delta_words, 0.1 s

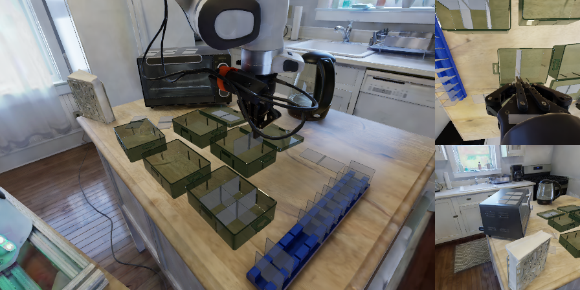R 91 301 520, 1 100 6, -61 -4 79, 2. Camera 384, -2 54 84, 100 4 0

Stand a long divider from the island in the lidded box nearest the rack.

R down 2 ccw 1 close 2
